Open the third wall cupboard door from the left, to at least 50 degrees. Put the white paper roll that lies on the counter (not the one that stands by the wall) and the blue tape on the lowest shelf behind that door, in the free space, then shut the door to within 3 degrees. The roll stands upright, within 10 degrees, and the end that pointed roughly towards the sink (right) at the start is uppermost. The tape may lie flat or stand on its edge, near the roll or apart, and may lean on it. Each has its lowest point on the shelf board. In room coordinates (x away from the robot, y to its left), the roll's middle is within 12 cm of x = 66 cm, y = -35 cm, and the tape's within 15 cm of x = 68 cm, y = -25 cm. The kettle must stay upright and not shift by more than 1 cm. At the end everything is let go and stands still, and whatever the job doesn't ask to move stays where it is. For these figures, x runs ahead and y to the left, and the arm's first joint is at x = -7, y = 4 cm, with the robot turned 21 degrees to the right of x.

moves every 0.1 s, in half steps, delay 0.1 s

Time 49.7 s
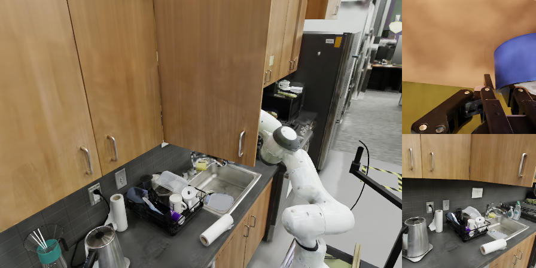C524 R447611554427567513481499402026e583626488

R503488499
R503488497
R502492494
R502498494
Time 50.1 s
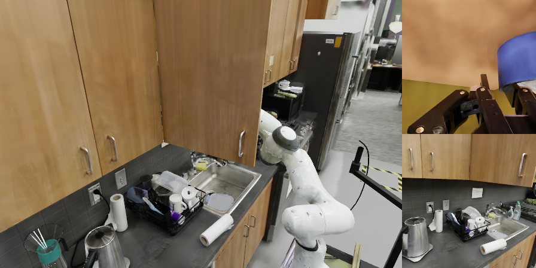C524 R447609555427567515480500402026e582625487

R501502496
R501504498
hold
hold
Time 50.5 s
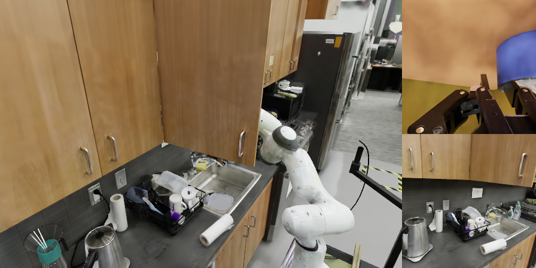C524 R448609554428568515480500402026e582625487

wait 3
R503492497
R510482495
R529462491
R547444487
R589432477
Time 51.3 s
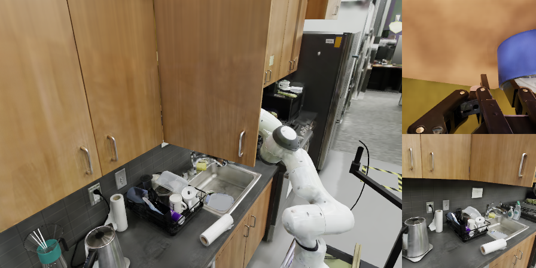C524 R449606555428567515480500402026e585624487

R626430469
R658452461
R674480452
R662526439498492493500
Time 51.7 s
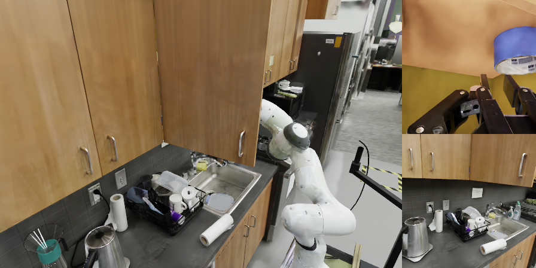C524 R468596553427567515480501402026e598621487

R641562427495486490500
R602604411492476487500
R573632403492468487500
R543652398493460485500e587584535
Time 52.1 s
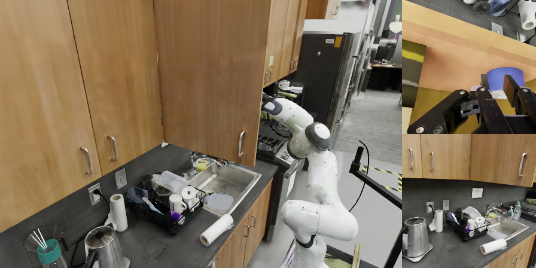C524 R487607547434574511485501401026e617622489

R528662398493456485500e565590538
R525660401495454485500
R529658406498456489500
R540658417501458490540
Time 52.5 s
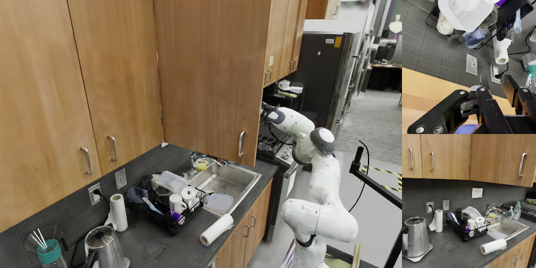C524 R489631535443582495506498400026e625631493

R552658421505460491540
R559656424509462493540
R564654423510462495540
R568652422514462497535
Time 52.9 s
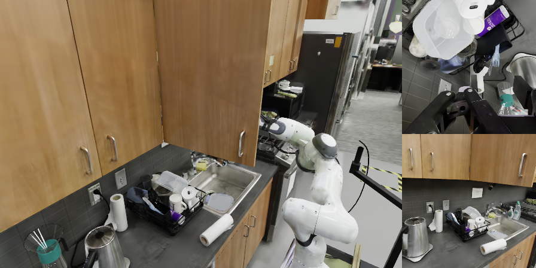C524 R496656526453587487524498403059e632640494

R568650422513462498525
R571646421515462501515
R569644421514464503506e597558467
R568640418514464503500e595546460
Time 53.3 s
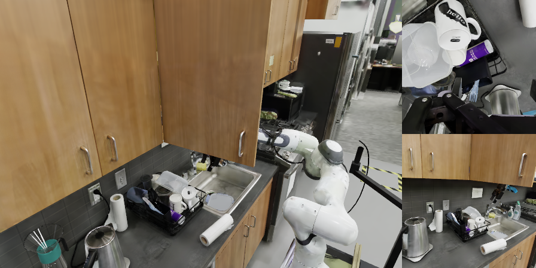C524 R506680517463591484542501409084e642648493

R564638417516464504500
R561636413516466504500
R555634407516466504500e574522454
R545628397516468504500e564512457
